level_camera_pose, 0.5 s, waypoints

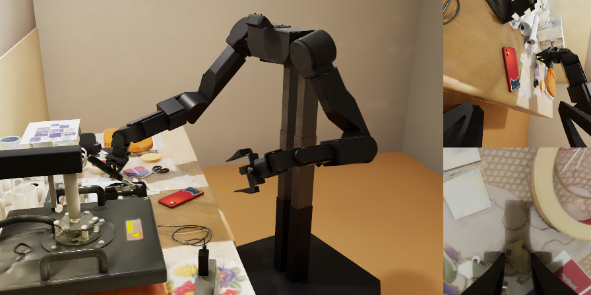R -426 784 1838, -24 97 5, 20 0 98, 30. L 40 652 1514, -84 42 34, -25 -86 44, 100. Base. Camera 798, 0 34 94, 100 0 0
R393696709476597505520500598030 L510663629416542534475414544100 B500500500

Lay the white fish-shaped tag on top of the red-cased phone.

R398685708476597505519500598024
